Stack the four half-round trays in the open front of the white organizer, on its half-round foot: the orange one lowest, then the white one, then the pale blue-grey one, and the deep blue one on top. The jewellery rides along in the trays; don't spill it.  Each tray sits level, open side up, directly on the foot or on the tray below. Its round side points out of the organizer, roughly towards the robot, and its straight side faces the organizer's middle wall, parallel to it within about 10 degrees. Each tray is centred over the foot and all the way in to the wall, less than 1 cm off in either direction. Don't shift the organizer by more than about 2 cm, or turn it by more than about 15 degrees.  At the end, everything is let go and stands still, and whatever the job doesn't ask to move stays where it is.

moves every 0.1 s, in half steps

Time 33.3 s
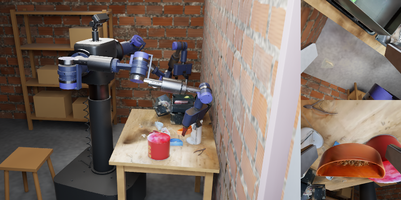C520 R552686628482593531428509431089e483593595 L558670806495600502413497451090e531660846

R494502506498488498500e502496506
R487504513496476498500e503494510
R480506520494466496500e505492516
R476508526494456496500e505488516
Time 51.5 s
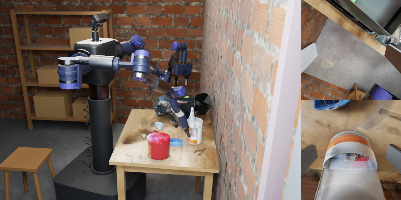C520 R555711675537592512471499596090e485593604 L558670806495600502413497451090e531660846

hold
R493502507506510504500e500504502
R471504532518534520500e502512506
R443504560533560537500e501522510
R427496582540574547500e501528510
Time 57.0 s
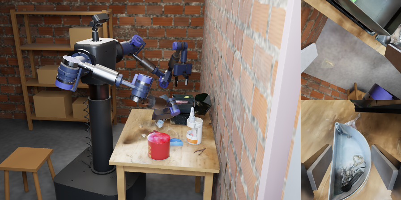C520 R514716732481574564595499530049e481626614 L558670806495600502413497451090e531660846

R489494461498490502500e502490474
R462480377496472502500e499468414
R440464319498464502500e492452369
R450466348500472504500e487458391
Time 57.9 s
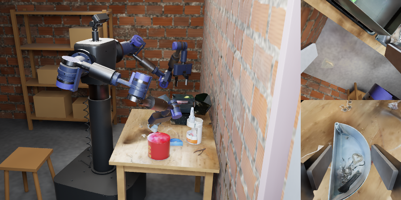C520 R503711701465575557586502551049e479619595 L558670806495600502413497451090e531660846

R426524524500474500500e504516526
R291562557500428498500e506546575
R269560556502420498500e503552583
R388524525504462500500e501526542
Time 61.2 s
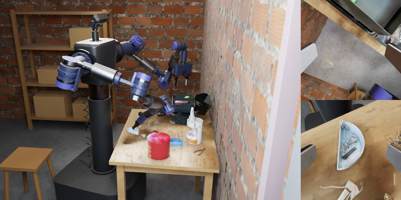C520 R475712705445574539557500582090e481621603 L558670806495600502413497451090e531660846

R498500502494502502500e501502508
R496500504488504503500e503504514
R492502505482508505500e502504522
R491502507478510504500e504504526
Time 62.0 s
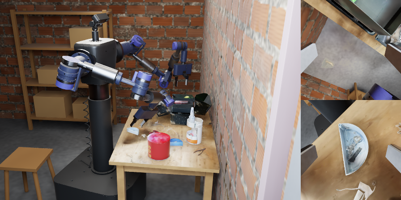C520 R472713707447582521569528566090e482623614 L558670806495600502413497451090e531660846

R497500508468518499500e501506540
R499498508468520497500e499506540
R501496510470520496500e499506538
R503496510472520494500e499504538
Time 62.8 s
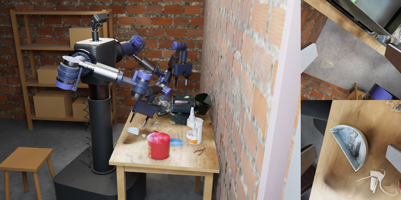C520 R474711710455589501586543528090e481624628 L558670806495600502413497451090e531660846

R502500502492506497500e499502512
Re499500508
hold
hold
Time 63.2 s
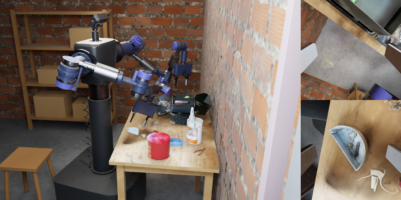C520 R474711710456590500587543526090e481625629 L558670806495600502413497451090e531660846

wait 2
R498500500498502500500e500500502
R498500502492506497500e497504510
R498502502486512495500e497508518
R496504504482516495500e494510526
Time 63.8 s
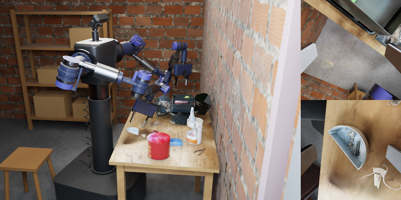C520 R473712710458591496589542517090e481625632 L558670806495600502413497451090e531660846

R496506506477520492500e491512533
R497504508473526488500e489514539
R497500508473528484500e489514539
R497500508471530484500e487514541
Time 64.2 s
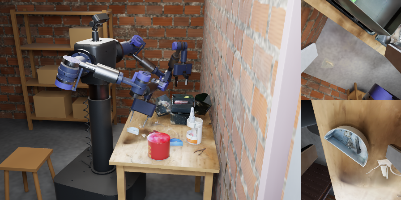C520 R473712711465592485594534489090e478628640 L558670806495600502413497451090e531660846

R497498510471534482500e484514545
R497494512474534480500e485514543
R499492512478532480500e483512541
R499492512480532480500e483512537
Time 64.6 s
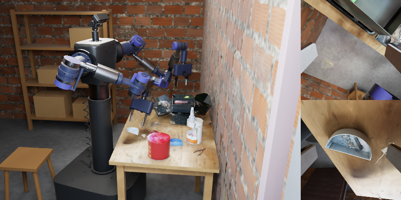C520 R473711713474593475590515460090e475631648 L558670806495600502413497451090e531660846

R499492510481528482500e485508535
R497490508485522485500e488506529
R498492506489518487500e490506519
R500496504494510494500e495504512
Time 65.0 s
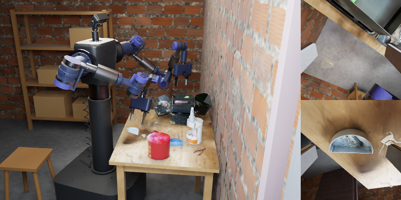C520 R473709715479593470583501445090e473633654 L558670806495600502413497451090e531660846

Re498500504
hold
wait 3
R498526500e494512500
R498574496500502500500e486532499
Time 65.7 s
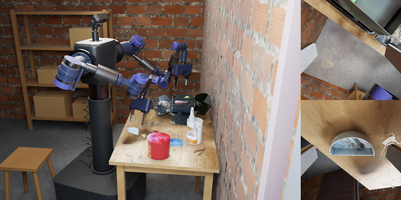C520 R473714715479593470583501444090e472634654 L558670806495600502413497451090e531660846

R497582492e484534497
R496540494e492518497
R498508498
hold
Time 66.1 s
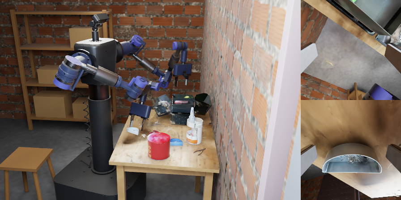C520 R472722714478593469582501443090e470638654 L558670806495600502413497451090e531660846

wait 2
R502504500e498502500
R502512500e498504502
R502514500500502500500e498504502
R502506502e498502502
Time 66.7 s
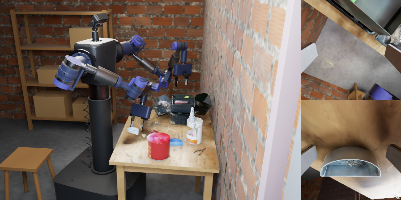C520 R473723714478593470582501443090e470638654 L558670806495600502413497451090e531660846

hold
hold
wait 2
R494500494
R491502489
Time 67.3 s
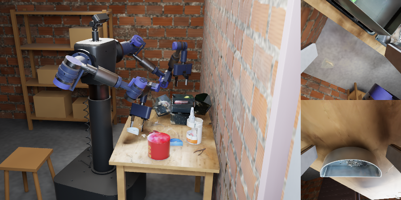C520 R472724714478593470582501443090e470639654 L558670806495600502413497451090e531660846

R491502487500502500500
R493502489
R495502490500502500500
R496500494500502500495
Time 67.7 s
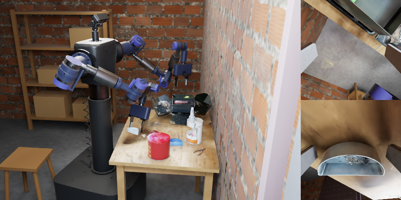C520 R471724712478593470581501442089e470640651 L558670806495600502413497451090e531660846

R498500498500502500495
R500500500500500500495
R500500500500500500495
R500500500500500500495
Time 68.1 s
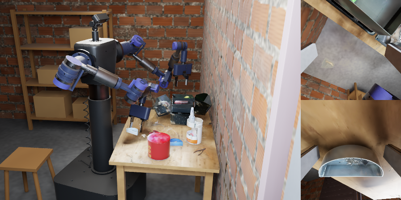C520 R471724711478593470581501441083e470640651 L558670806495600502413497451090e531660846

R500500500500500500495
R500500500500500500495
R500500500500500500495
R500500500500500500495
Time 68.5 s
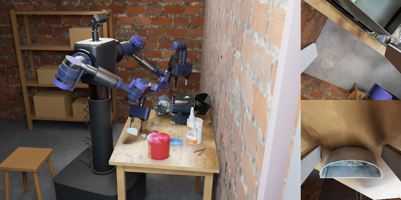C520 R471724711478593470581501441077e470640651 L558670806495600502413497451090e531660846

R500500500500500500495
R500500500500500500495
R500500500500500500495
R500500500500500500495
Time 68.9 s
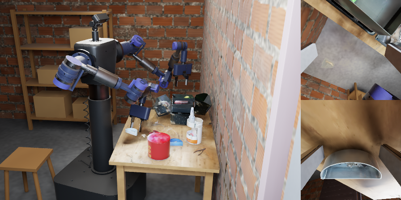C520 R471724711478593470581501441071e470640651 L558670806495600502413497451090e531660846

R500500500500500500495
R500500500500500500495
R500500500500500500495
R500500500500500500495
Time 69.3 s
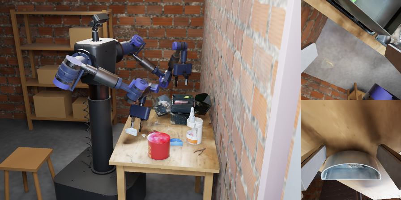C520 R471724711478593470581501441065e470640651 L558670806495600502413497451090e531660846

R500500500500500500495
R500500500500500500495
R500500500500500500495
R500500500500500500495
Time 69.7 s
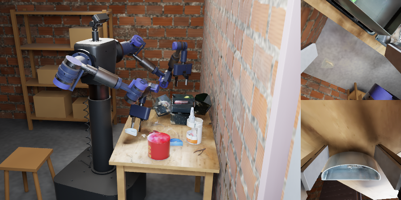C520 R471724711478593470581501441058e470640651 L558670806495600502413497451090e531660846

R500500500500500500495
R500500500500500500495
R500500500500500500495
R500500500500500500495
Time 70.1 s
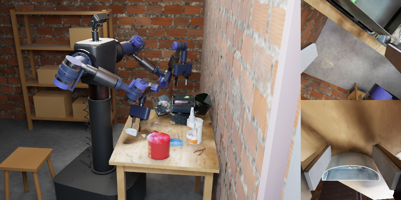C520 R471724711478593470581501441052e470640651 L558670806495600502413497451090e531660846

R500500500500500500495
R500500500500500500495
R500500500500500500495
R500500500500500500495
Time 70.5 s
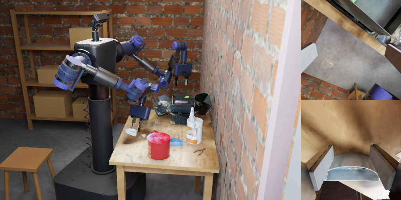C520 R471724711478593470581501441046e470640651 L558670806495600502413497451090e531660846

R500500500500500500495
R500500500500500500495
R500500500500500500495
R500500500500500500495
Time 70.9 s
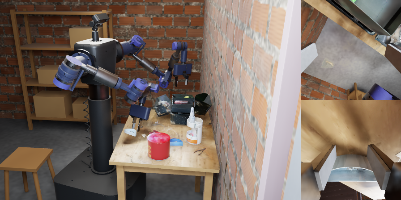C520 R471724711478593470581501441039e470640651 L558670806495600502413497451090e531660846

R500500500500500500495
R500500500500500500495
R500500500500500500495
R500500500500500500495
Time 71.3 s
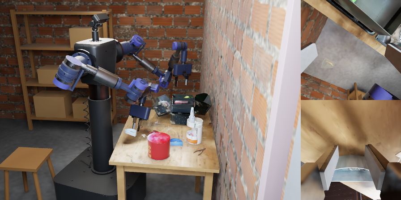C520 R471724711478593470581501441033e470640651 L558670806495600502413497451090e531660846

R500500500500500500495
R500500500500500500495
R500500500500500500495
R500500500500500500495
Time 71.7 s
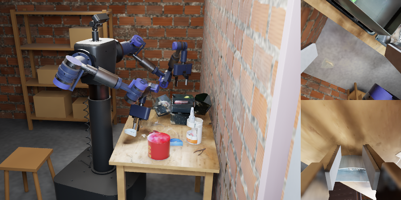C520 R471724711478593470581501441027e470640651 L558670806495600502413497451090e531660846

R500500500500500500495
R500478500500500500495
R500456500500500500495
R502472500500500500495e500500498
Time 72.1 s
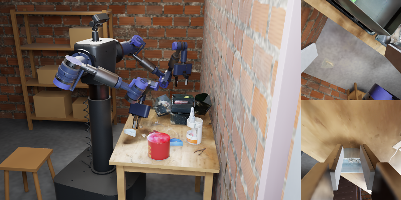C520 R471719711478593470581501441020e471639650 L558670806495600502413497451090e531660846

R500494500500500500495e496508500
R498500500500500500495
R500500500500500500495
R502500500500500500495
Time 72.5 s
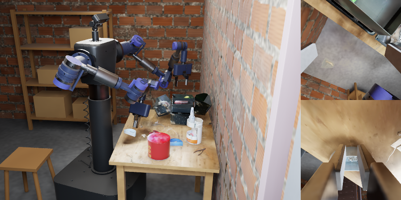C520 R471718712478593470581501441014e471639650 L558670806495600502413497451090e531660846

R500500500500500500495
R500500500500500500495
R500500500500500500495
R500500500500500500495
